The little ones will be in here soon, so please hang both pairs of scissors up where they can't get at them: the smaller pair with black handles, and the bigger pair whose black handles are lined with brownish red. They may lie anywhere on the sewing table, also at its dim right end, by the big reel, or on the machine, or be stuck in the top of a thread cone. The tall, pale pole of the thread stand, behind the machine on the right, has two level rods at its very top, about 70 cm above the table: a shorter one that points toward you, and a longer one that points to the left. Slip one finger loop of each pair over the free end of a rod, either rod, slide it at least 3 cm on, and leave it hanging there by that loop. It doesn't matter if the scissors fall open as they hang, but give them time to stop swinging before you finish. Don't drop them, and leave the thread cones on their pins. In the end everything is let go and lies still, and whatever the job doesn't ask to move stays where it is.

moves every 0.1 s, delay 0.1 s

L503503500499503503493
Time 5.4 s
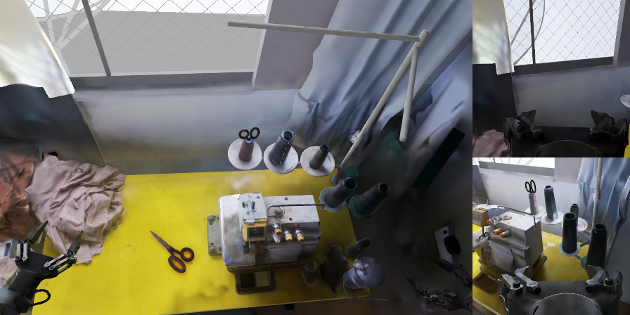C560 R635709297455554571584498555090e622688169 L417705315522527594597502477090e402716162

L505507500498506505493
L508514500496510509488e464467499
L511518500495513512492e456457502
L514524499493517516488
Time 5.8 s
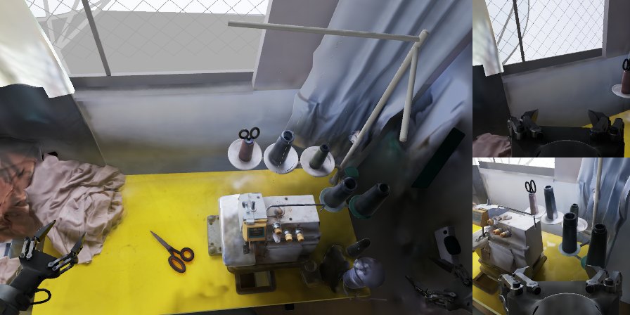C560 R635709297455554571584498555090e622688169 L421710315531533589592512463078e392707164

L516527499492519518491
L518529500490520519488
L521531500489521519492e451446542
L521532501490522520488e454440551
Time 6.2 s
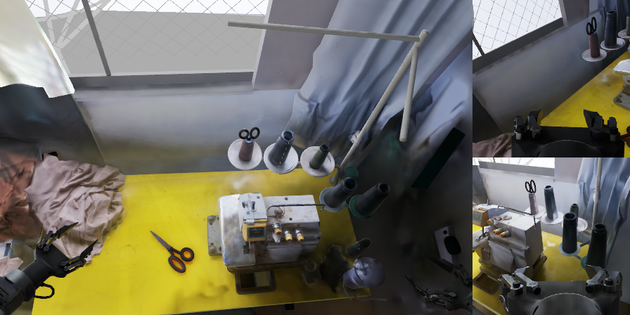C560 R635709297455554571584498555090e622688169 L430721314543553573572529437064e374689177

L522535501490522520491
L523537501490522520487
L523537501491523520491
L524539501492523519488
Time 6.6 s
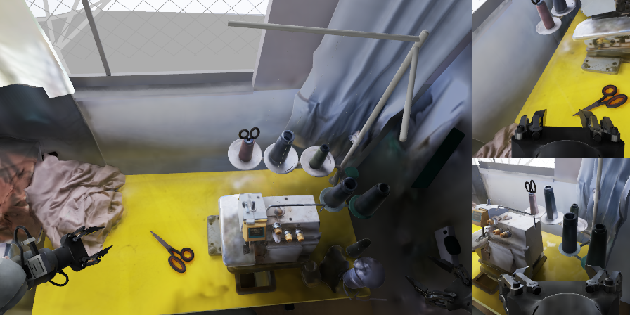C560 R635709297455554571584498555090e622688169 L441735314545574551538536415050e363662205

L524543502492523519492
L527548503492524519489
L530549506492524519493
L533551508492524519500
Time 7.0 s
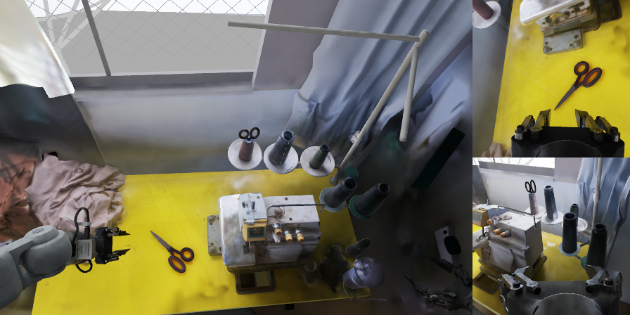C560 R635709297455554571584498555090e622688169 L452754314536589528497531405038e372639244

L535552511492524518500
L533551511493522517500
L531548512494521517500
L526543510496518515500
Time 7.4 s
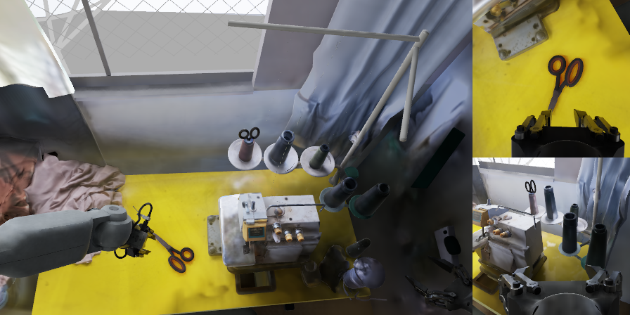C560 R635709297455554571584498555090e622688169 L465774316518598509460516410037e397638276

L523538511497515512500
L515531507497510509500
L512525507498507507500
L506517505499504505500
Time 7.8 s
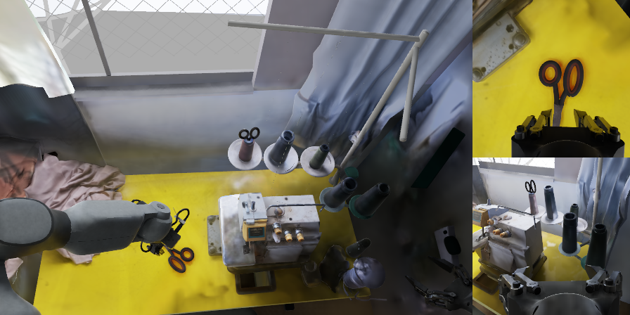C560 R635709297455554571584498555090e622688169 L472787319505600503444506417037e416645289

L503512503499503503500e506515504
L500506502e498510500
L501502501
hold
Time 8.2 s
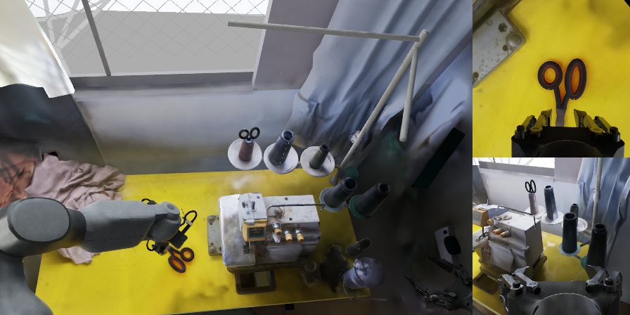C560 R635709297455554571584498555090e622688169 L473790319503600502442503419037e419649291

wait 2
L501502501500501500500
L501505501500502501500
L502506500
L501506499e499510501
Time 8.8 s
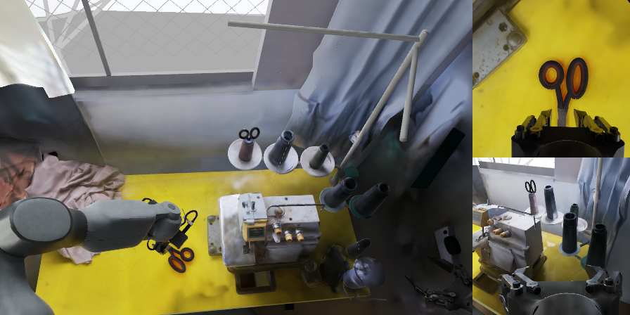C560 R635709297455554571584498555090e622688169 L473791319502600502440503420037e420650292

L500507499500502502500e498512500
L501506499
L503506499499502501500
L502506501
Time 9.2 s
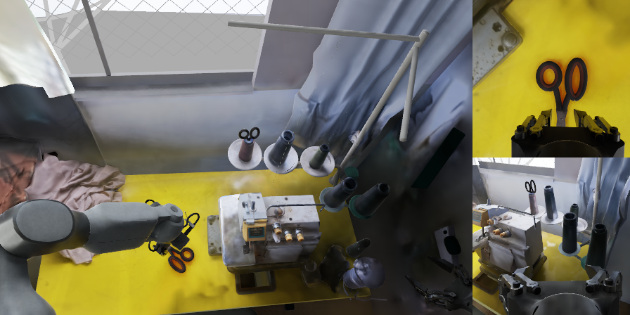C560 R635709297455554571584498555090e622688169 L473794319500600502439502421037e420654292

L502506500e498510500
L500506500e495512499
L501507499
L501505500
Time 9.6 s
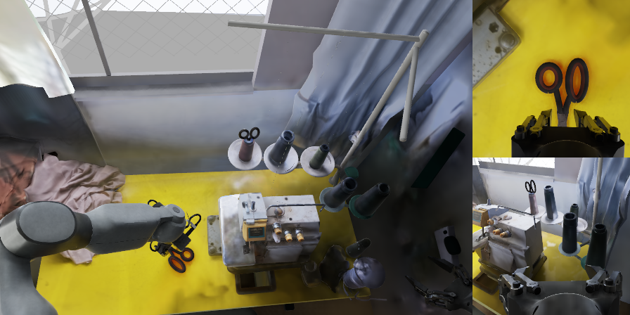C560 R635709297455554571584498555090e622688169 L473796319500600501438501422037e420657292

L500504500
L500503501
L501504501e496509499
L501504500e495510498
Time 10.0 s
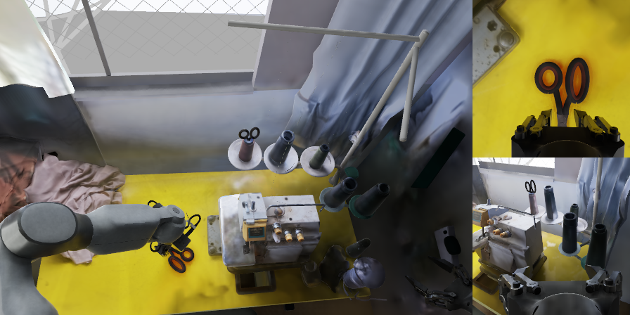C560 R635709297455554571584498555090e622688169 L473797319500600502438501422037e419658292

L501504499
L500503500
L500503501
L500504500
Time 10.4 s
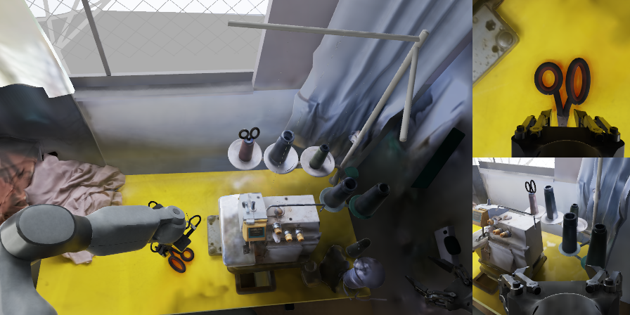C560 R635709297455554571584498555090e622688169 L473798319500600501438501421037e418660292

L500500500
hold
L500499500
hold
L500500499500500500463
L500500499500500500463
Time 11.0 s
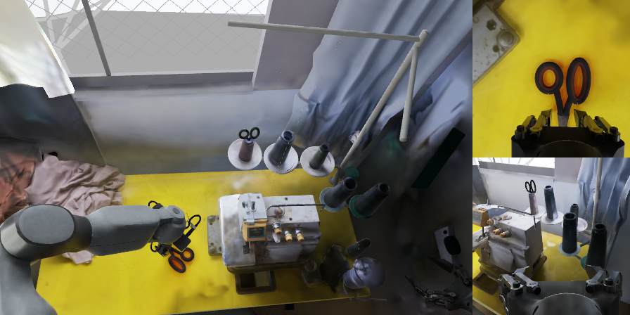C560 R635709297455554571584498555090e622688169 L473798319500600502438501421026e418660292

L500500499500500500475
L500500499500500500478
L500500500500500500478
L500500500500500500478
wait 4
L500496500499500499490
L500491500
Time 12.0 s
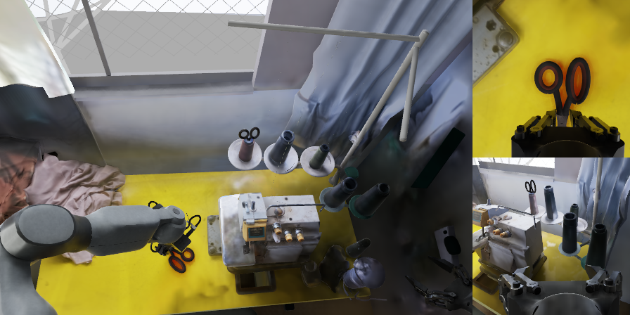C560 R635709297455554571584498555090e622688169 L474798319500600501438501422024e417659291

L500481502499498497490
L503474502498498495490
L503462508498496493490
L504453512497495491490
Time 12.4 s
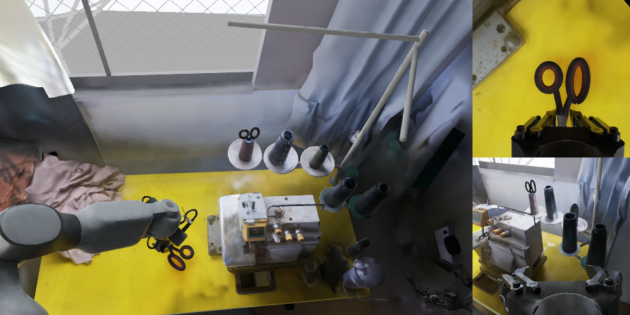C560 R635709297455554571584498555090e622688169 L474788320506600498441502419024e412654289

L504442520497493487490
L505436524498492485490
L505433529498492484490
L506432530498492484490
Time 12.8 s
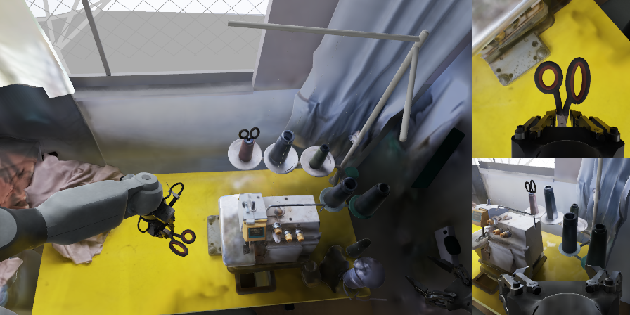C560 R635709297455554571584498555090e622688169 L476763327526596494450508414024e401646282

L504432533499491483490
L504432533499491483490
L503433533499491483490
L503433533499491483490
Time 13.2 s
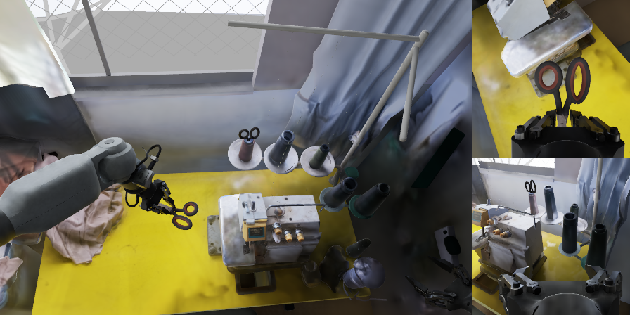C560 R635709297455554571584498555090e622688169 L479736338549587495464515408024e394642276

L502433534499491482490
L503433534500491482490
L503433534500492482490
L503433533499492482490
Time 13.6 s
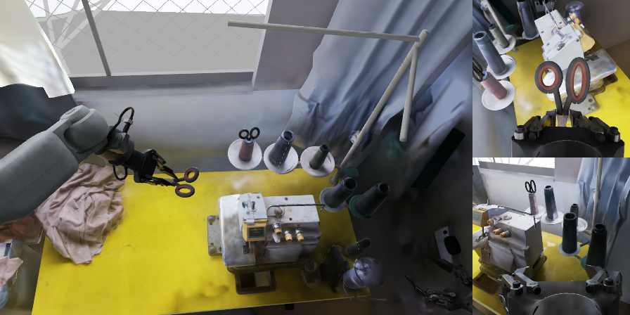C560 R635709297455554571584498555090e622688169 L481709350570571499479519404024e391642274

L503433534499492482490
L504434533499492481490
L505434533499492481490
L505435532499493481490
